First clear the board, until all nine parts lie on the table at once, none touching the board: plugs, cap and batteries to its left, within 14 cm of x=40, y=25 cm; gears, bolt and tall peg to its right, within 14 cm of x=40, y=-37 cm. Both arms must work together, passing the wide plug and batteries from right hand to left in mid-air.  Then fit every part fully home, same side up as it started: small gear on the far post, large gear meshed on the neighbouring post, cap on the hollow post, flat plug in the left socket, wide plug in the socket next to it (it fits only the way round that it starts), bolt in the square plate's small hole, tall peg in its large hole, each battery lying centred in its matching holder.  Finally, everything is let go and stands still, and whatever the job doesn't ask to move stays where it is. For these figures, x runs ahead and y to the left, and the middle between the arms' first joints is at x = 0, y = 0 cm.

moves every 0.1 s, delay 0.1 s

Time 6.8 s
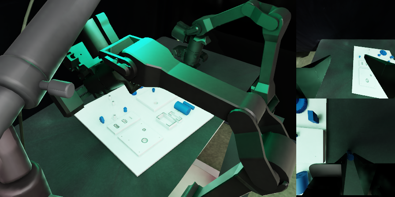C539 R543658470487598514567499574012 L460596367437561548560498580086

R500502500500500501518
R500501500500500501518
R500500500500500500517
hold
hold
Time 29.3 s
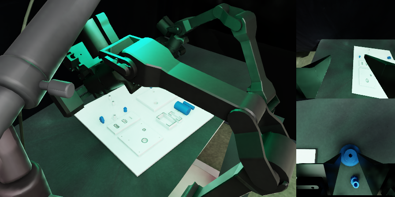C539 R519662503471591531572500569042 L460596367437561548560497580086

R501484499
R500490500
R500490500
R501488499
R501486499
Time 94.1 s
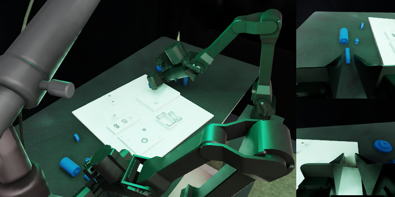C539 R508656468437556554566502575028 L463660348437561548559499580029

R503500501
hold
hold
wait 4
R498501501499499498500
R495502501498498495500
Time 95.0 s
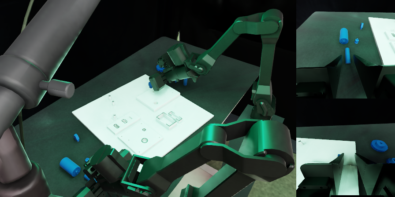C539 R509656468438555556567500575028 L463660348437561548559499580029

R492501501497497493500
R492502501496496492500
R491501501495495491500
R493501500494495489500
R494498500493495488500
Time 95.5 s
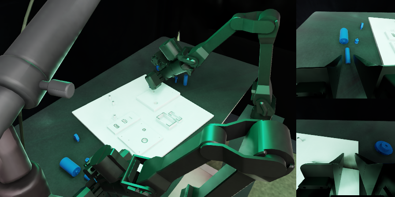C539 R506657469443567548562496579028 L463660348437561548559499580029

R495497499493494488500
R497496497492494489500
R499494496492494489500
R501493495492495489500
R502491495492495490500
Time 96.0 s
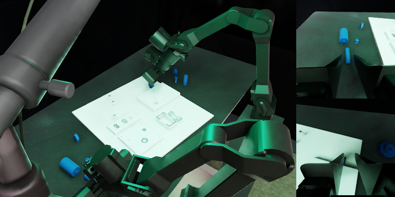C539 R505655467454583533553496585028 L463660348437561548559499580029

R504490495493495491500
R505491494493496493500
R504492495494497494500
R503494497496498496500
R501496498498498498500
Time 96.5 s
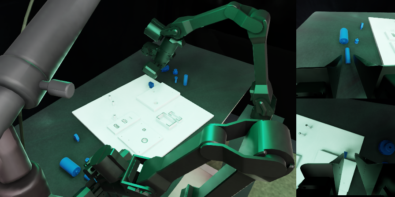C539 R507650465464591520547499588028 L463660348437561548559499580029

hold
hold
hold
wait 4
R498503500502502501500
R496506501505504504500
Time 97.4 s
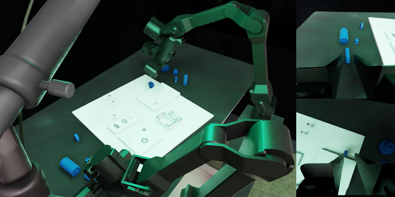C539 R507650465465592518546500589028 L463660348437561548559499580029

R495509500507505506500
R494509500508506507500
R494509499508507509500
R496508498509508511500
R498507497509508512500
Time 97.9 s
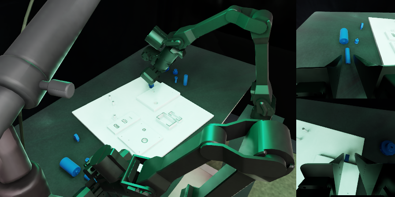C539 R504654464457584533554494584028 L463660348437561548559499580029

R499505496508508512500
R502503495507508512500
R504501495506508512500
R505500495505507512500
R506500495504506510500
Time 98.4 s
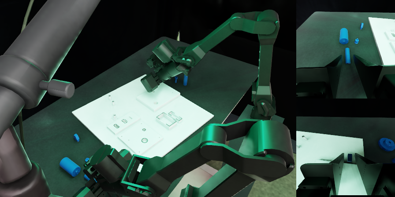C539 R504656462447568550566496575028 L463660348437561548559499580029

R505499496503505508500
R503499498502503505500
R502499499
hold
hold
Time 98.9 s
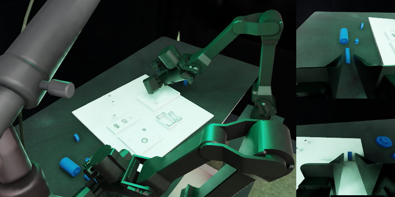C539 R506656461443560556570500571028 L463660348437561548559499580029

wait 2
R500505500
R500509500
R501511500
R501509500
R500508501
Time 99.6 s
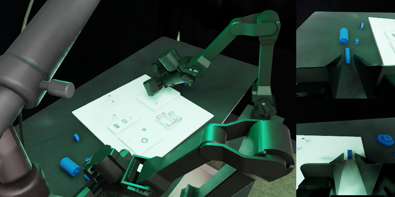C539 R506659461443560556570500571028 L463660348437561548559499580029

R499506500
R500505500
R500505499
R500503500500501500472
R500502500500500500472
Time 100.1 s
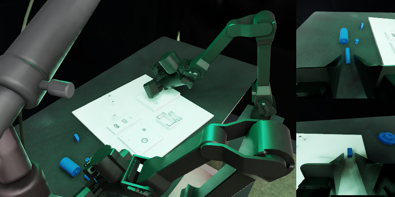C539 R506661461444560556571500571020 L463660348437561548559499580029

R500500500500500500487
R500501500500500499491
R500501500500500500491
R500500500500500500491
R501495500
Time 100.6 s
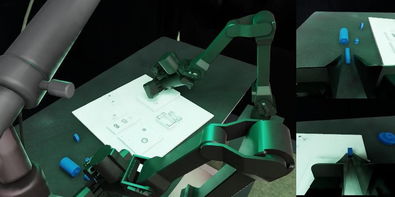C539 R506661461444560557571500571009 L463660348437561548559499580029

R500488500
R500484500
R500485500
R500492500
R500498500
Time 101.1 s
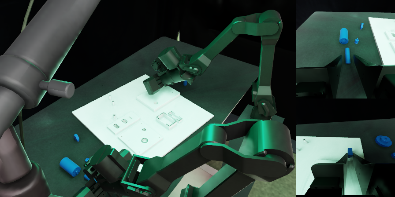C539 R506656461444561557571499571009 L463660348437561548559499580029

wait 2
L500500501
L500499503502499498500
L500497506504498496500
L500495509506497493500
L501494512507497491500
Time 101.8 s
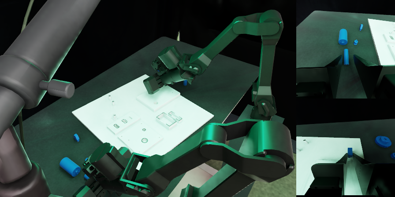C539 R506656461444561557571499571009 L463659349438562549558494581029

L502493515509496489500
L503491518510495487500
L504489519511494484500
L505487521511493483500
L508486522511492481500
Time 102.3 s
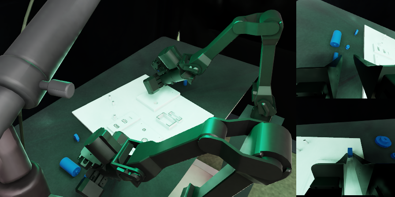C539 R506656461444561557571499571009 L465655358448566554546469583029

L510485522511491480500
L512484522511491479500
L514483523510491478500
L516481522509490478500
L518481521508489477500
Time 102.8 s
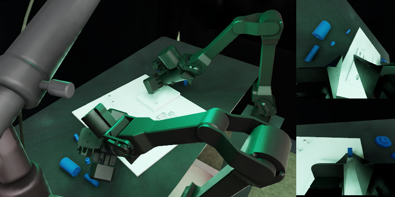C539 R506656461444560557571499571009 L470646369463572559517443580029

L520480519506489477500
L521479518505489477500
L522479516504489478500
L522480514503488479500
L523481512502489480500
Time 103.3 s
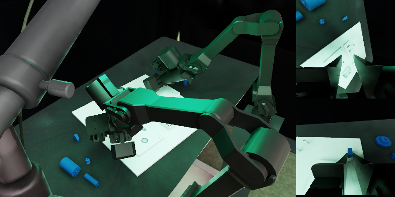C539 R506656461444560557571499571008 L480636378480578560478437574029

L522482510501490481500
L521483508501490483500
L520485506500491484500
L519487504499492486500
L515488502499493488500
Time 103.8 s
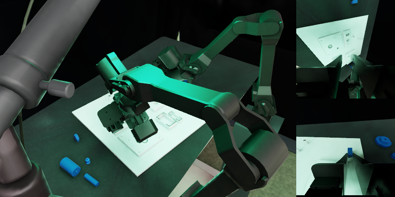C539 R506656461444560557571499571008 L491627382493581558447448567029

L512490502499494491500
L509493501499496493500
L506497501500498496500
hold
hold
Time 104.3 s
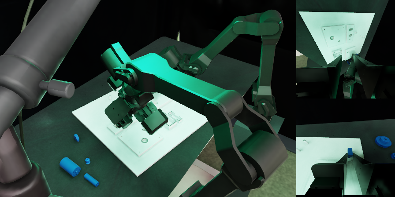C539 R506656461444560557571499571008 L496623383499582557437455563029

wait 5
R498499497500498500492
R493496489501492499492
R488495477503484496492
R483491466505477495492
R480488456506471495492
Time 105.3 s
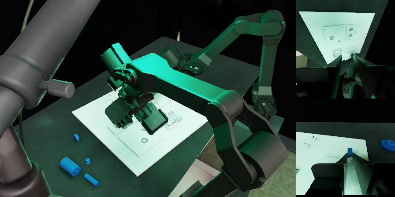C539 R503654456438561549560496580008 L496623383499582557437455563029

R480484447508466496492
R482481440510462497492
R485480435512459498492
R490477433513458501492
R496477433513459503492
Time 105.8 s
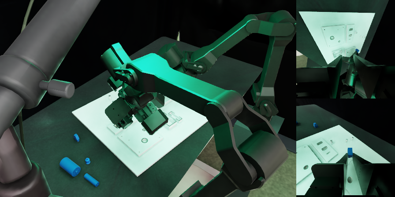C539 R494646427421560512500480598008 L496623383499582557437455563029

R501477435513461505492
R505477439512464507492
R508478447511468508492
R510482457509474507492
R509487469506480506492
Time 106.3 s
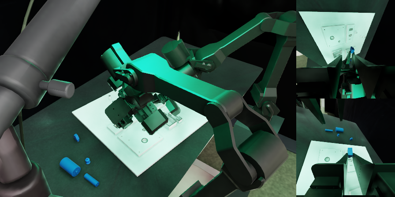C539 R495635397420554472446459574008 L496623383499582557437455563029

R506493481503488504492
R502497493501496501492
R500498498
hold
hold
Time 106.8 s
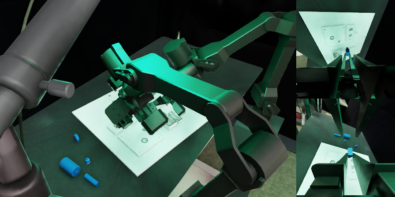C539 R497632391423552462438454564008 L496623383499582557437455563029

hold
L499507507
L498522518
L499528520
L499516511
L499505502
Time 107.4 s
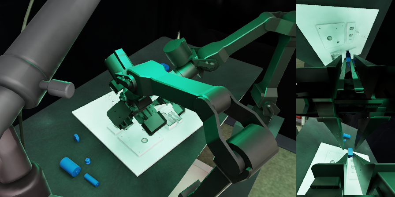C539 R497632391423552462438454564008 L495631389499582557437456563029

hold
hold
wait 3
L500500499500500499472
L500500500500500499472
L500500500500500500487
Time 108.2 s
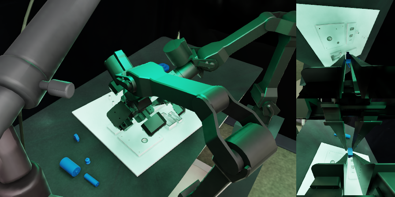C539 R497632391423552462438455564008 L495631389499582557436456563011

L500500500500500500492
L500500500500500500492
L500500500500500500492
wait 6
R500501500500500500518
R500501500500500500518
R500500500500500501516
hold
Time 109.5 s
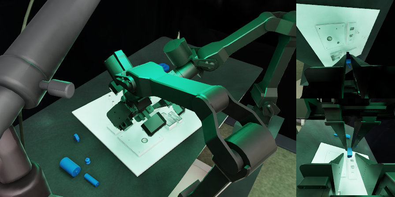C539 R497632391423552463438454564027 L495631389499582557436456563009

hold
hold
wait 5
R507495504
R521487510500500499500
R525485512
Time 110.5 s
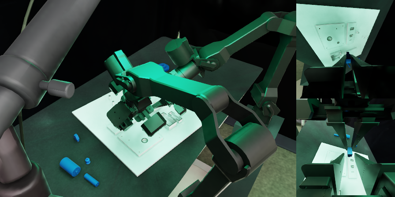C539 R501629392423551463439454565026 L495631389499582557436456563009

R514492506
R503498501
hold
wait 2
R498502507499503498500
R493508527497511494500
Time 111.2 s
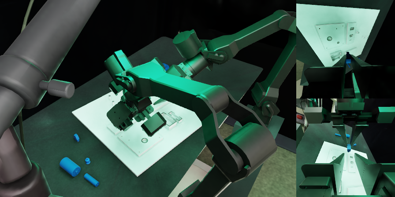C539 R504627394423552463438455565026 L495631389499582557436456563009

R487515554494523489500
R487524581490534484500
R494530601487543481500
R507535614485549481500
R523537620484553482500
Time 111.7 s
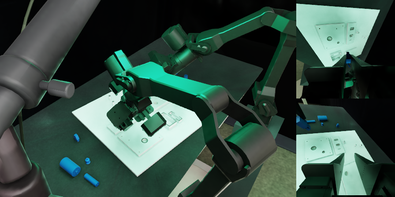C539 R501638430426567495473478594026 L495631389499582557436456563009

R539537619483554484500
R551535609484553486500
R558532593486549488500
R557527573489542491500
R548520552492532494500
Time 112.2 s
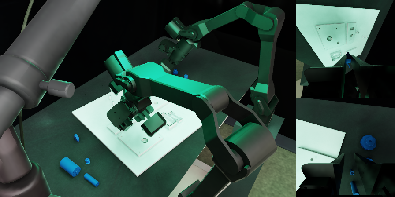C539 R526656486463588531562499578026 L495631389499582557436456563009

R531512530495519497500
R513505511497507498500
R502500502
R499499500
hold
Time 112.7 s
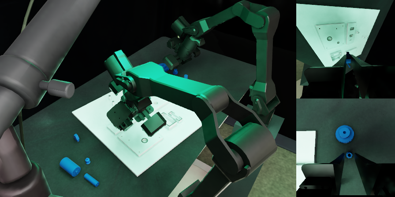C539 R534659493471590532574500567026 L495631389499582557436456563009

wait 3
L498501500498502501492
L495504499496504503492
L492505498495506504492
L489508496493508505492
L487509495491510506492
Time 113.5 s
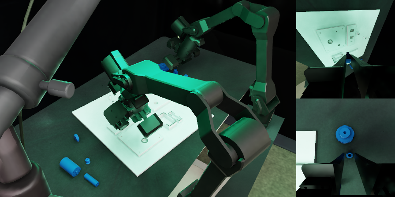C539 R534659493471590532574500567026 L493633388500585552442457569009

L486511495490512506492
L484513493489513506492
L483514491488515506492
L483514490487517505492
L483514489487519504492
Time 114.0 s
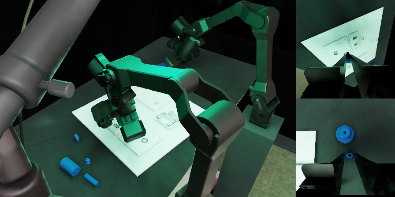C539 R534659493471590532574500567026 L486639384502593536464467587009

L483515488486520503492
L482516487487521502492
L483516485487522501492
L484516484487523499492
L485515484488524497492
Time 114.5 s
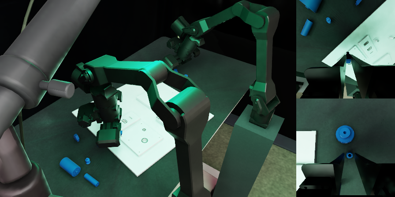C539 R534659493471590532574500567026 L477647378508599513500487599009

L485515483489523495492
L486514483490522495492
L488512483491522494492
L490511484492521493492
L490511485493519492492
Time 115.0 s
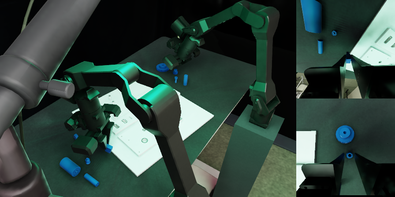C539 R534659493471590532574500567026 L470654369518598491538502593009

L492510485494517492492
L493508488495516492492
L494506490496514493492
L495505491497510494492
L497504493498507496492
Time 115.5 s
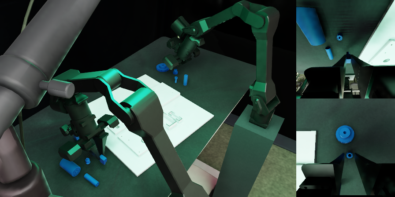C539 R534659493471590532574500567026 L466658363526594477562502579009

L498502496499504498492
hold
hold
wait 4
L500504500500501499492
L500508500
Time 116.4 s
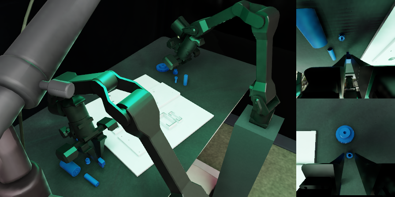C539 R534659493471590532574500567026 L466659362528593474565501576009

L500509499
L500507499
L500505500
L500503500
L501502500500500500518
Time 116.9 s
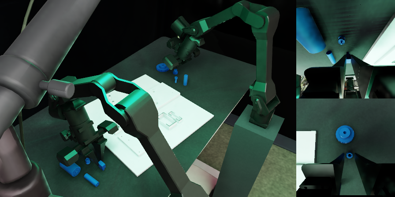C539 R534659493471590532574500567026 L466662362528592474566501575009

L501501500500500500518
L501501500500500500516
hold
hold
hold
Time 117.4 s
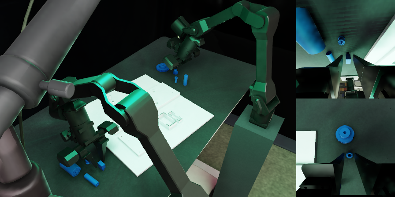C539 R534659493471590532574500567026 L466662362528592474566501575025

hold
hold
L500494500501500500518
L500488500501500501518
L500484500501500502507
L499484500
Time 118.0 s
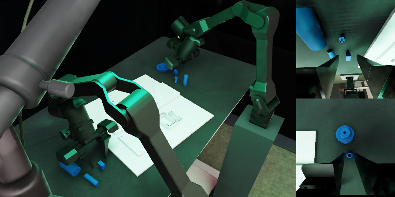C539 R534659493471590532574500567026 L466660361527593475566501575044

L500485500501500501500
L500485500501500501500
L500487500
L500493500
L500498501
